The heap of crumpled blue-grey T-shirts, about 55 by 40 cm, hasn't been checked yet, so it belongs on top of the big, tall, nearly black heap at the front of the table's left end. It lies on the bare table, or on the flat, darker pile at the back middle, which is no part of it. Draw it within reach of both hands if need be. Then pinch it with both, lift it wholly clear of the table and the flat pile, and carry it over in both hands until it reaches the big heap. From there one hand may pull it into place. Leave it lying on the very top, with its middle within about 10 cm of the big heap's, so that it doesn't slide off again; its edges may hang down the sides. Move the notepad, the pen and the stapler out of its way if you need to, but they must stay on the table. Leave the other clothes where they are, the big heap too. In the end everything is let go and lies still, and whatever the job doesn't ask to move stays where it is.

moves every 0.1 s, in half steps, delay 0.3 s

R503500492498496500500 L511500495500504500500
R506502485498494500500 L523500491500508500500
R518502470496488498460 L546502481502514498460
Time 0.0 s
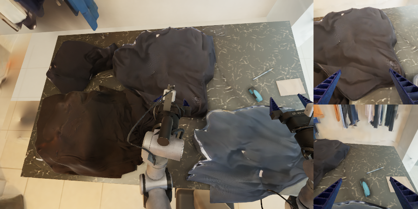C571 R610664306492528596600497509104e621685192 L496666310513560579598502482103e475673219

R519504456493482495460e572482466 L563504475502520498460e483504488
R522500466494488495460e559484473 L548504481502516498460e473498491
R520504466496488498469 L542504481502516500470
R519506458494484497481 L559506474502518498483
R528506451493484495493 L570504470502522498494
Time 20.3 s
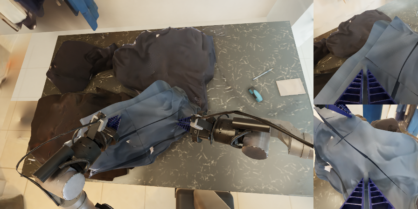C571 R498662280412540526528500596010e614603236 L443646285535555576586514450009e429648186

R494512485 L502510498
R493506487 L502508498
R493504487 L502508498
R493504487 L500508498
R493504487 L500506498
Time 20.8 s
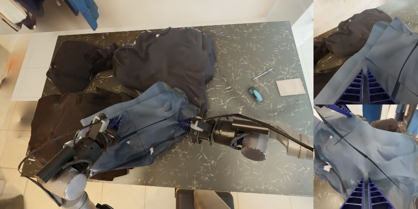C571 R498664280412539526529500596010e614604236 L443647285534556576586515450009e429649186

R493504487 L502506498
R493504487 L502506498
R493504487 L502506498
R493504487500496500527 L500506498
R493504487500496500527 L500506498
R497504490498498500520 L500508500
R506508499 L496504502
R504508500
R504504502
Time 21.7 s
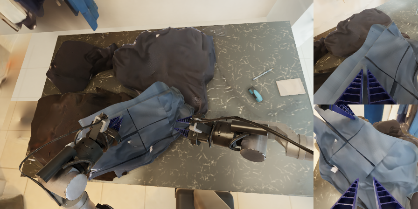C571 R496664278411538525527499596033e614604236 L443648284535556575585514450009e429649186

R504502502
R508494501 L494490499
R510490499 L488480501500496500491
R519480494 L473456503502494500491
R525474491 L463436504502492500491
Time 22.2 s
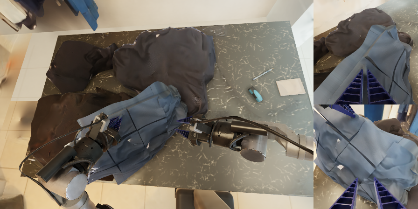C571 R497664278411539525527500596035e614604236 L443648284535556575586514450009e429648186

R519476492 L469444505502494500491
R519478488 L467448504504492498491
R528476487 L457444503502488498491
R532472487500502498500 L451432505504484498491
R517484490e513476487 L470454503504490500491
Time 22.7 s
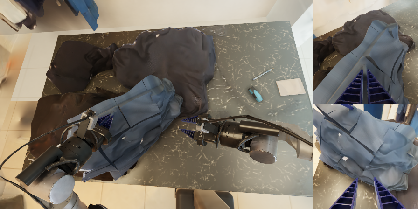C571 R502660277411539525527500596035e619601234 L436638285531557576588513454009e426641188

R521488490500504498500 L464464502502488498491
R533488490498506498500 L450460500502482498491e493464491
R540482488498506498500 L441448501504478498491e493458491
R540486486498508496500 L437450503504476498491
R542488485498508496500 L433456503502474496491
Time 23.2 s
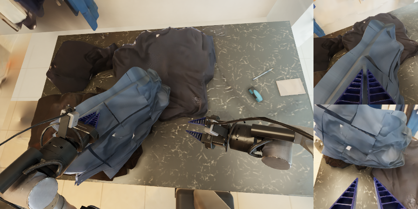C571 R509656274413540527530500595035e624594230 L426628285523556580593512465009e425633188

R540488484500508496500 L434456501504476496491
R542492487498508496500 L432460500504476496491
R542492485498508496500 L430462500504474496491
R540492488498508496500 L436466499504474498491
R538494486498508496500 L434474497504474498491
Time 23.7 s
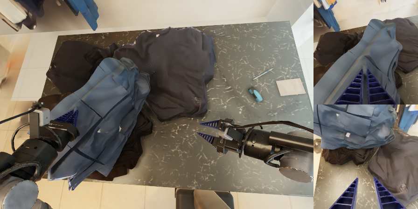C571 R520652271416543533537501593035e629584222 L410619285507554584598510485009e424625187

R540496486498508496500 L430482494504474498491
R536500488498508496500 L434486493504476498491
R536500488498508496500 L434486493504476498491
R538500486498508496500 L428488492504474498491
R536498488498506498500 L430490492504476498491
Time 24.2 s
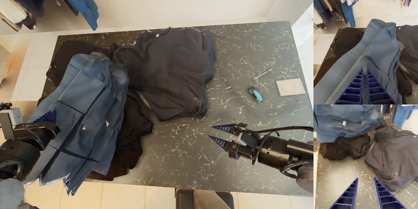C571 R530651268420547538544501590035e632577213 L393614284489553584599507509009e424620187

R533498490498506498500 L433496490502476498491
R531500489498506498500 L429496488502474498491
R529500489500506498500 L431494488504476498491
R521500492 L431498486504478498491
R515500496500502498500 L429502484502478500491
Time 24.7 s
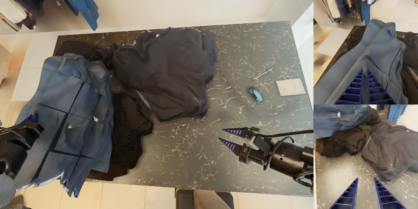C571 R539651266424550542549501587035e635573206 L375614282472552581595504530009e424617187

R513500495 L427502484502478500491
R506500497498502498500 L457496491502488500491
L461504490502490500491e503498512
L447514484502486500491e503502512
L440522483502484498491
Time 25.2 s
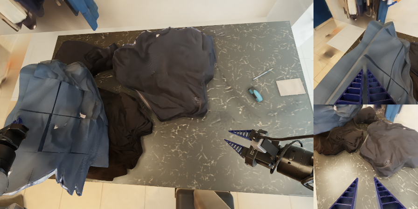C571 R544651265426551545552500585035e637571202 L358616278459552575588501548009e424614188

L449534486502488500491
L459544489502492500491
L471542493502494500491
L486548502
L499554512
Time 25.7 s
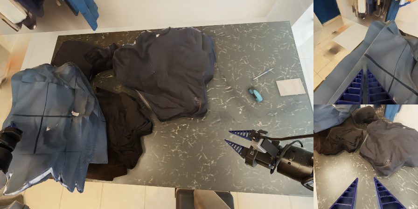C571 R544651264427551545552500585035e637571202 L346624275452551571583500556009e425615190

L503554510
L505552507
L505546507
L507544507
L506542505
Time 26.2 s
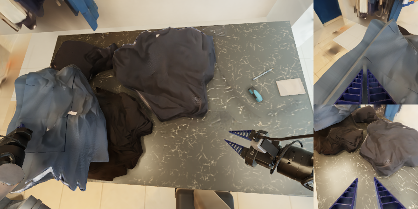C571 R544651264427552545552500585035e637571202 L344635277450549571582499558009e424623189

L504542500494500497491
L506544499494500497491
L506546499493500495491
L505548494493498495491
L503550492493498495491
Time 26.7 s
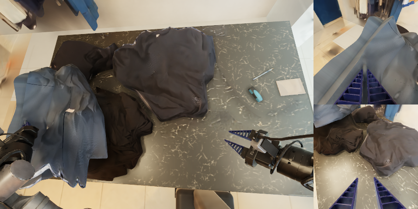C571 R544651264427552545552500585035e637571202 L345639280449547572582500558010e424627188

L505552493491500495491
L503554490491498493491
L503552490491498493491
L503550488491500493491
L503546488491500493491
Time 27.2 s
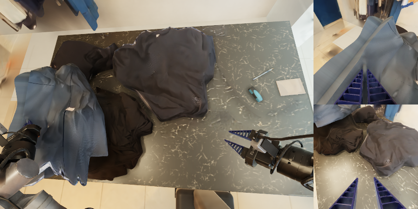C571 R544651264427552545552500585035e637571202 L346640281449546573582500558010e424629188

L501546488491498493491
L501544488491498493491
L501544488491498495491
L502544486491498495491
L502544486491498495491
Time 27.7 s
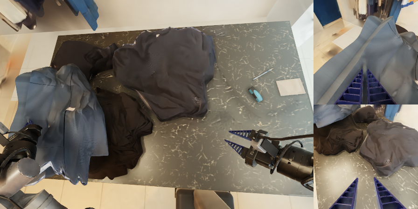C571 R544651264427552545552500585035e637571202 L346641281449546573582500557010e424630188

L502544486493498493491
L501544488493498493491
L499544488491498493491
L499544488491498493491
L502544486491500495491
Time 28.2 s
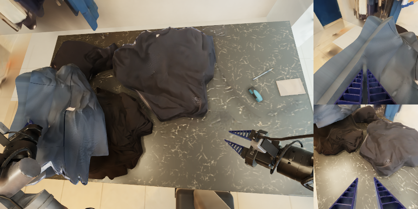C571 R544651264427552545552500585035e637571202 L346641281449546573582500558010e424630188

L502542486491500495491
L502542486491498495491
L500542486491498493491
L500542486491498493491
L500542486491498495491
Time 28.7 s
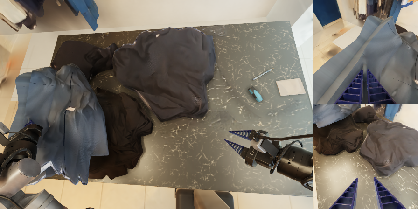C571 R544651264427552545552500585035e637571202 L346641281449546573582500557010e424630188

L502542486491498495491
L502542486491498495491
L499542488491498495491
L499542488491498495491
L500542486491498493491
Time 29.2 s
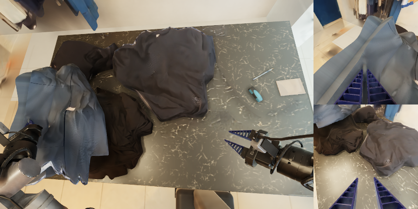C571 R544651264427552545552500585035e637571202 L346641281449546573582499557010e424630188

L500542486491498493491
L500542486491498495491
L502542486491498495491
L502542486491498495491
L500542486491500495491
L500542486491500495491
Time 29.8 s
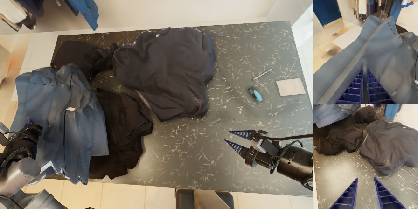C571 R544651264427552545552501585035e637571202 L346641281449546573582499558010e424630188

L500542486491498493491
L500542486493498493491
L500542486491498493491
L500542486491498495527
L500542486491498495527
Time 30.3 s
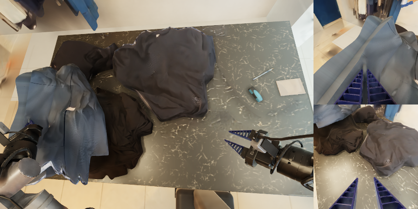C571 R544651264427552545552501585035e637571202 L346641281450546573582500557010e424630188

L500542486491498495522
L496544483491496495505
L496544483491496495500
L498544484491498495500
L498544484491498495500
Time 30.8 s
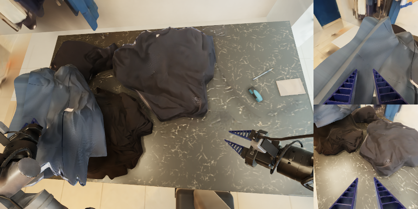C571 R544651264427552545552501585035e637571202 L346641282450546573582499557034e424630188

L500532478491498495500
L505520472491498495500
L517496458491498495500
L526472447490498497500
L538450434494498499500
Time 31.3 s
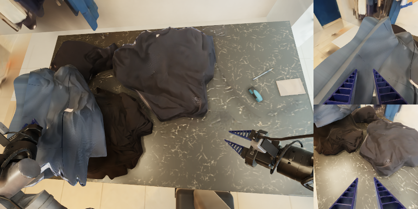C571 R544651264427552545552501585035e637571202 L347640281450546573582499557035e424630187

L549436425
L549446425
L544456431
L530474451
L518486468
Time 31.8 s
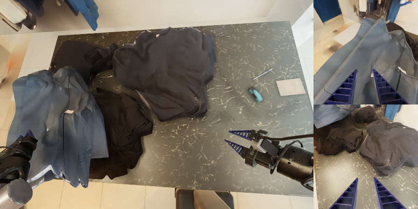C571 R544651264427552545552501585035e637571202 L356629266450550571582498558035e423631178

L508502481
L501508490
L499512494
L498512496
L498512496
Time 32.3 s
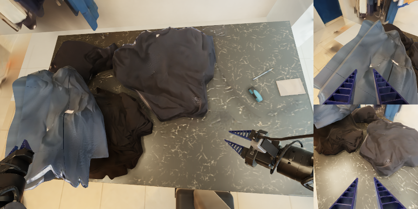C571 R544651264427552545552501585035e637571202 L362621258450549571582499558035e423632174

L498512496
L498510496
L498506498
L498504498
hold
hold
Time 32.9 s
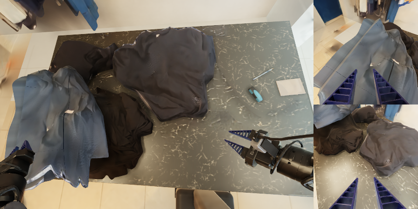C571 R544651264427552545552501585035e637571202 L362622257450550571581499558035e423632174

hold
L499500488500498498500
L501500474502496498500
L501494452508494497465
L501492436511492495465
L500492446509492495478
L502492446509492495500
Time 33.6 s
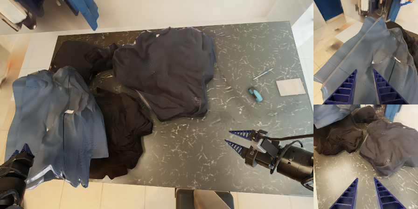C571 R544651264427552545552501585035e637571202 L362623253449551570580497560029e424633172

L501492436511490495500
L500494430511488493500
L499494452508492497500e506508464
L495498451508492497500e511510459
L491506437511488493500
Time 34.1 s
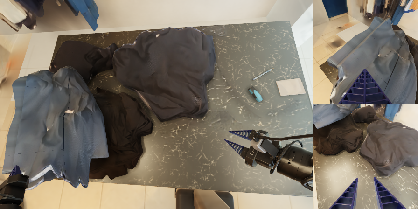C571 R544651264427552545552501585035e637571202 L362623237446548569574488566000e425640166

L490508428513486491500
L495504457509492495500
L493510459509492495500e514512461
L486518446513488493500e521518454
L478526429513484491500
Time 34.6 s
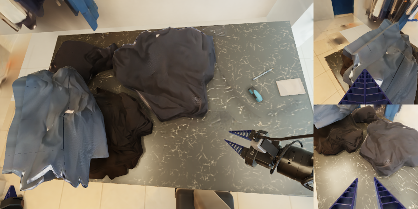C571 R544651264427552545552501585035e637571202 L360624222443545568567478571000e428645158

L489512458509490495500
L486522466511490495500
L480538462513488493500e525530473
L477546455515486492500e529532471
L478552467511486491500
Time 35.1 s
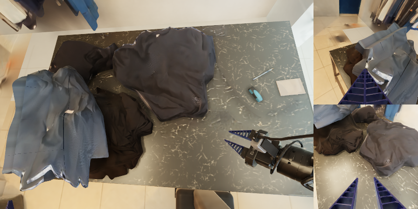C571 R544651264427552545552501585035e637571202 L356629210439543566558467575000e433650151

L476560479511488491500
L478566485513488491500
L485542492509492495500
L486540496509494495500
L480552496511492495500
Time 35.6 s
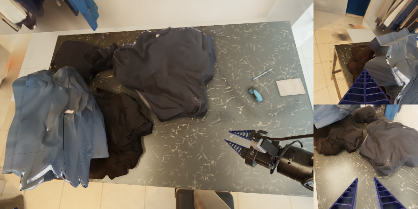C571 R544651264427552545552501585035e637571202 L350643201434540563546455577000e439658148

L477572491511488491500
L484546498509492495500e516518500
L486546502509494495500e514516502
L482558500509492495500
L480572502509492493500
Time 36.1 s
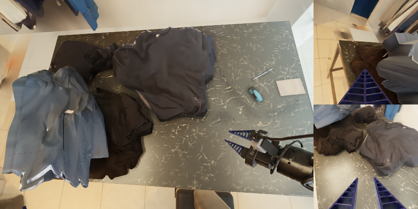C571 R544651264427552545552501585035e637571202 L346656199431539560537447576000e444666150

L487546505507496495500
L487546511507496495500
L484556516506494497500
L484572520507494495500
L490544517504496498500
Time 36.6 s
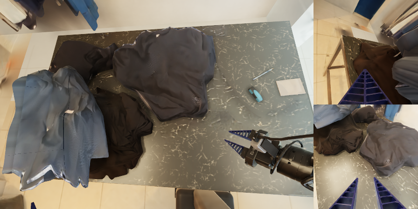C571 R544651264427552545552501585035e637571202 L341669199429538559530441575000e447671153

L490544521504498498500
L485554526504498498500
L486570531507496495500
L494542521
L495534528
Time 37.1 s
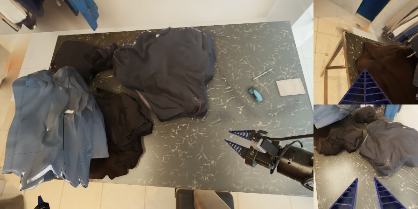C571 R544651264427552545552501585035e637571202 L337683202427538557525438574000e449675158

L490532533
L492538537502500498500
L493522523
L495514524
L495510526
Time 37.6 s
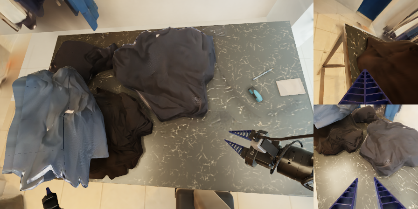C571 R544651264427552545552501585035e637571202 L335695209427538556523435573000e450677163

L497510526
L498508520
L498504518
L498502516
L498502514
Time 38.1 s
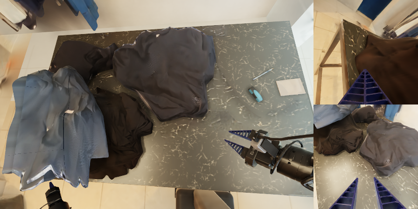C571 R544651264427552545552501585035e637571202 L334699214427538556522435573000e449677167

L498504516
L498502516
L499500512
L497498506
L497496506
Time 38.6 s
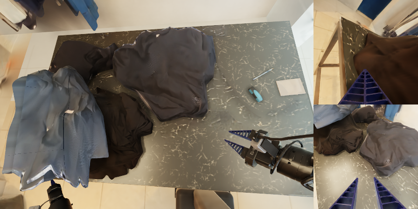C571 R544651264427552545552501585035e637571202 L334701217427538556522435573000e449677168

L499494506
L500496504
L500496504
L500496504
hold
hold
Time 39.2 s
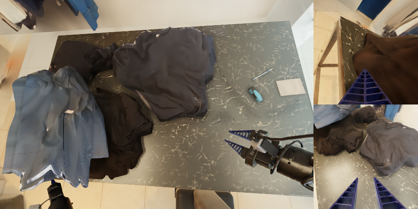C571 R544651264427552545552501585035e637571202 L334701217427538556522435573000e449677169

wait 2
L499500506
L501500510
L500500514
L501500512
L501500512
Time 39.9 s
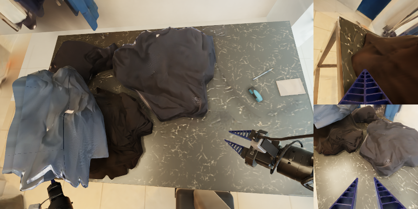C571 R544651264427552545552501585035e637571202 L334701218427538557523435573000e449677170

L501502512
L500500514
L501500512
L501502512
L501502512
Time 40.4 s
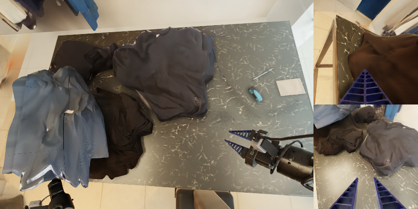C571 R544651264427552545552501585035e637571202 L334701222427538557523435573000e449677171

L503502512
L501502510
L501500512
L501502512
L502502514
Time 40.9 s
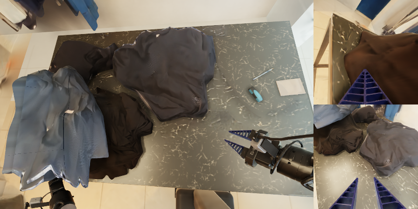C571 R544651264427552545552501585035e637571202 L334701225427538557523435572000e449677173

L501502512
L501502512
L501502512
L501502512
L501502512
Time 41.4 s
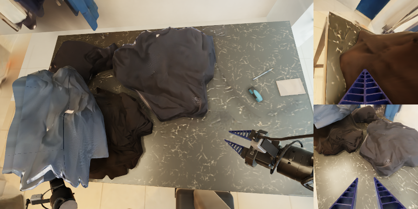C571 R544651264427552545552501585035e637571202 L334701228427537557523435572000e449677175

L501502512
L503504512
L501502512
L501502512
L501502512
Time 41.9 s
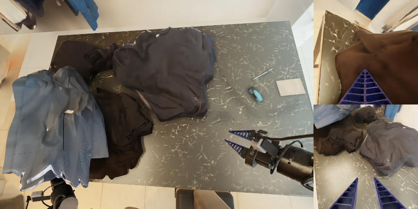C571 R544651264427552545552501585035e637571202 L334701231427537557523435572000e449677177

L501504512
L501504512
L503504512
L503502512
L501502512
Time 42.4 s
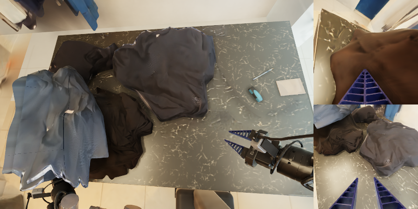C571 R544651264427552545552501585035e637571202 L334701234427537557523435572000e448677179

L500502514
L501502512
L500500500
L500500500
hold
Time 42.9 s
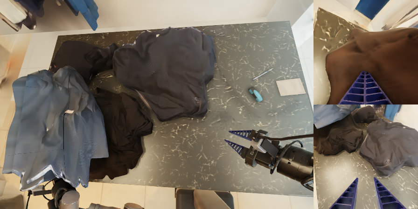C571 R544651264427552545552501585035e637571202 L334700236426537556523435573000e448676180

L500504500
L509506505
L519506510
L524506515
L528508519
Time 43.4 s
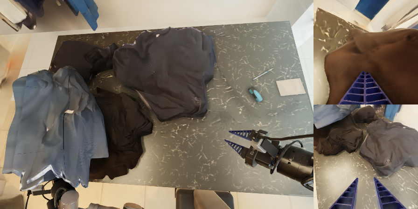C571 R544651264427552545552501585035e637571202 L334700237426537556523435572000e448676181

L532510522
L536510524
L524510519
L522510517
L522510517
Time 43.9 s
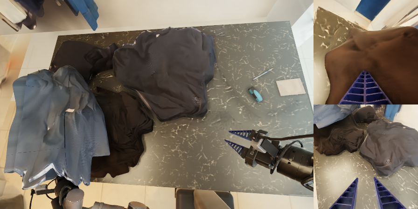C571 R544651264427552545552501585035e637571202 L338700238425537555522435573000e452679181

L524510519
L518510516
L519510514
L521510514
L522512517
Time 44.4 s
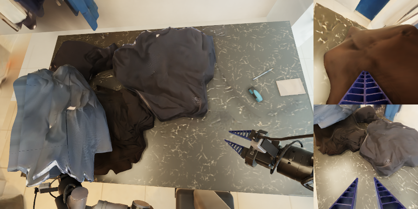C571 R544651264427552545552501585035e637571202 L341700239425536556522435573000e455681182

L522512517
L517512514
L513512513
L511512511
L511512511
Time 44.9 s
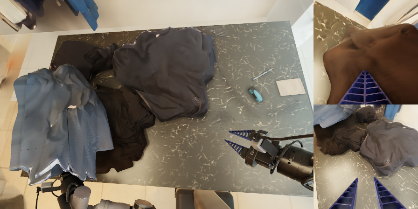C571 R544651264427552545552501585035e637571202 L343700240425536555523435573000e457682182

L511510511
L511510511
L511512511
L511510511
L512510499
L516508486
L517504458
L513500435
L505494438
L507492438
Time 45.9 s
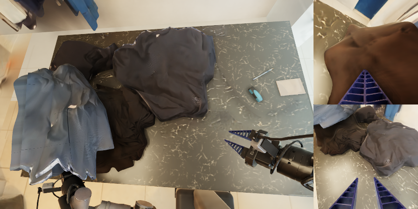C571 R544651264427552545552501585035e637571202 L346701239427537557523435572000e458683180

L510486433
L509484421
L506488446
L506482448
L510472443
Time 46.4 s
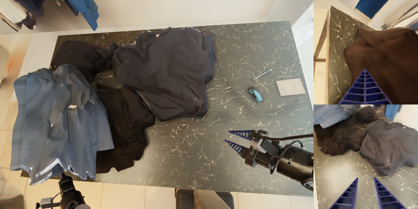C571 R544651264427552545552501585035e637571202 L349698223427537557523434572000e461685171

L510466429
L505478454
L507456458496500502500
L513426453494504501500
L509392453492508503500
